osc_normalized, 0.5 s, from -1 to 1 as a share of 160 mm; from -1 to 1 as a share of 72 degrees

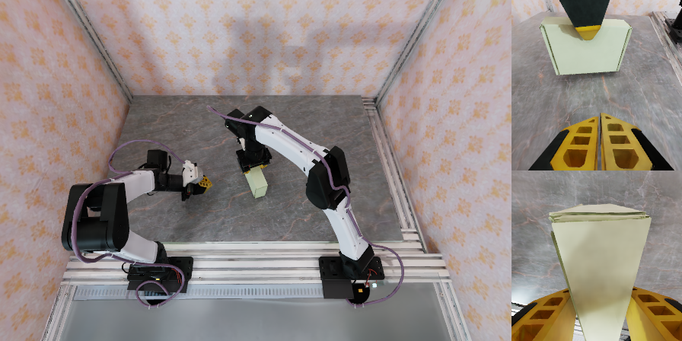R 314 8 111, -2 2 -100, 37 -93 -3, 41. L 262 163 88, 17 -88 -44, -98 -18 -1, 0. Camera -111 2 851, 49 0 -87, 0 -100 0

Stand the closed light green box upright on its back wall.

[0.001, 0.000, -0.004, -0.004, 0.002, -0.001, 0.15, 0.000, 0.000, 0.000, 0.000, 0.000, 0.000, 1.00]
